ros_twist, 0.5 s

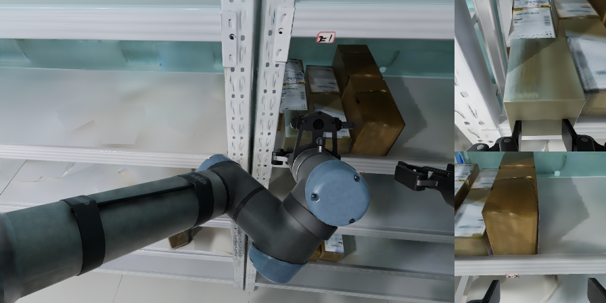R 448 -368 104, 82 1 -57, 2 -100 0, 87. L 517 -144 43, 78 2 -62, 2 -100 0, 45. Camera 76 -43 530, 66 10 -75, 13 -99 -3

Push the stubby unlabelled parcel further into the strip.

right_twist: {linear: {x: 0.000, y: 0.000, z: 0.000}, angular: {x: 0.00, y: 0.00, z: 0.00}}
right_gripper: {position: 0.088}
left_twist: {linear: {x: 0.016, y: 0.001, z: 0.007}, angular: {x: 0.00, y: 0.00, z: 0.00}}
left_gripper: {position: 0.045}
